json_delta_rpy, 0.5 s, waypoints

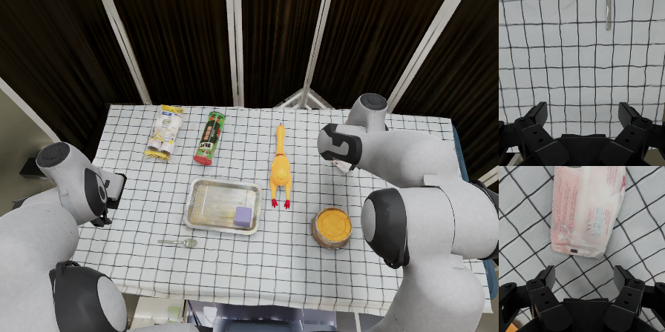R 600 -262 69, 0 1 -100, -60 -80 -1, 70. L 374 457 152, 1 0 -100, -100 8 -1, 85. Camera 50 30 1077, 46 2 -89, 4 -100 -1

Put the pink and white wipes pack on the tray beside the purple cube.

{"right": {"position": {"x": -3.9, "y": 0.5, "z": 1.2}, "rotation": {"roll": -0.4, "pitch": 0.0, "yaw": -0.1}}, "left": {"position": {"x": 3.2, "y": 7.5, "z": -3.0}, "rotation": {"roll": 0.2, "pitch": 0.6, "yaw": -0.2}}}
